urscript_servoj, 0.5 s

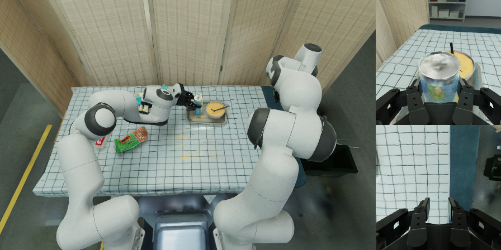R joints -9 21 -18 -99 7 118 -76, 587 -526 240, 0 0 -100, 3 -100 0, 30. L joints 23 61 -52 -96 -45 157 72, 684 -104 104, 19 -87 -46, -98 -21 0, 50. Camera -110 -26 1099, 54 -1 -84, -1 -100 1
servoj([-0.1653, 0.3615, -0.3090, -1.7202, 0.1173, 2.0613, -1.3286]) # right
rq_move(165) # right
servoj([0.4035, 1.0707, -0.9129, -1.6698, -0.7864, 2.7369, 1.2595]) # left
rq_move(105) # left

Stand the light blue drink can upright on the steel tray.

rq_move(164) # right
servoj([0.4042, 1.0732, -0.9123, -1.6794, -0.7743, 2.7512, 1.2517]) # left
rq_move(26) # left
